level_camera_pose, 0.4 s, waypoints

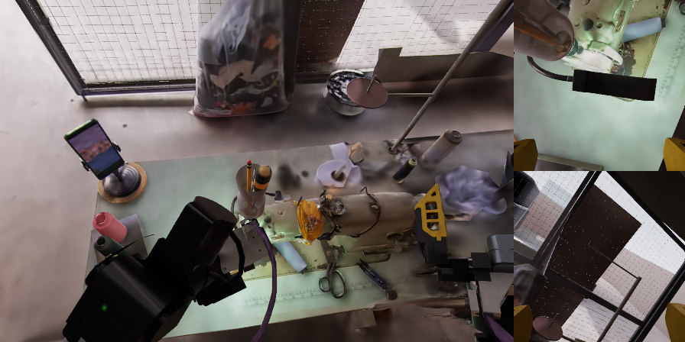R 249 257 138, -4 -33 94, 81 -57 -17, 76. L -30 510 142, 29 85 44, 46 28 -84, 70. Camera 852, 5 86 52, 100 -5 0
R562564285496467594581443483076 L492628286529585544546528416070

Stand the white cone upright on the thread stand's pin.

L519638279524592531493534406070
